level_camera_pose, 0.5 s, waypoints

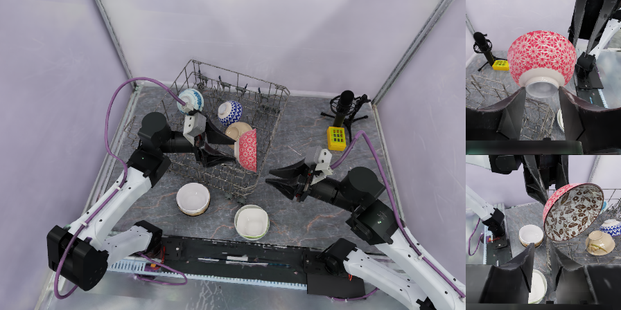R 105 592 290, -92 0 40, 40 -1 92, 23. L 3 594 370, 100 -4 -2, -2 2 -100, 48. Camera 940, 1 86 51, 100 -1 0
R526648323408500540540499592023 L501648343600496498498502400048

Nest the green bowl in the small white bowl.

R528664318409541500488473596013 L464644347587527541543497410004
